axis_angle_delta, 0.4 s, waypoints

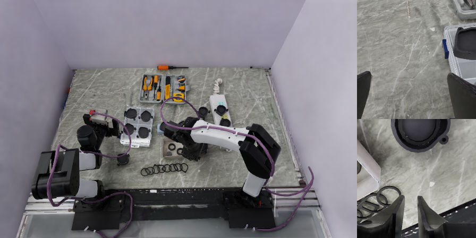R 165 -85 60, 18 -25 -95, -43 -89 15, 16. L 344 301 89, 97 -14 -18, -16 -98 -7, 88. Camera -185 -1 953, 52 -2 -85, -2 -100 1

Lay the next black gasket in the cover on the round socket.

right position: -1.7 2.4 -2.1; rotation: 0.35 -0.05 0.94 23.0; gripper: 1.7
left position: 0.0 0.0 0.0; rotation: 0.38 -0.92 0.10 0.1
